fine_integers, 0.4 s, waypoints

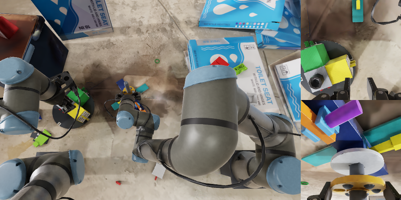R 423 125 91, 70 6 -71, -9 100 0, 76. L 282 355 292, 2 -2 -100, -82 -57 0, 28. Camera 75 7 945, 33 -1 -94, -1 -100 1
42299,12456,9059,-1062,23537,448,7612,28223,35527,29159,27714,-14554,388,2812

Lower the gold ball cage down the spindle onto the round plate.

42303,12484,8190,-1063,23538,443,3525,28224,35530,29162,27713,-14557,381,2835
